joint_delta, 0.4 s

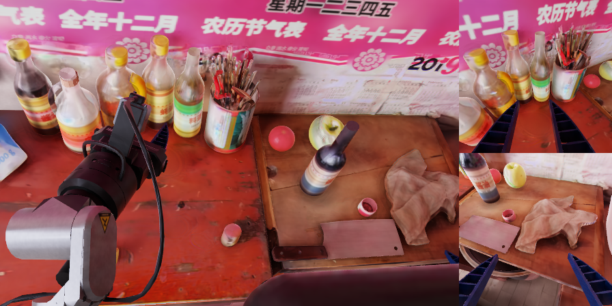R joints 36 -27 -33 -106 81 -56 17, 242 -409 94, 76 32 -57, 36 -93 -4, 102. L joints 4 20 10 -123 -129 -49 -60, 455 213 203, 85 -39 -35, -42 -91 0, 42. Camera 9 218 825, 52 -19 -83, -10 -98 16

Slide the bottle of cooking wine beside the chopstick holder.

L469508467533483529489499
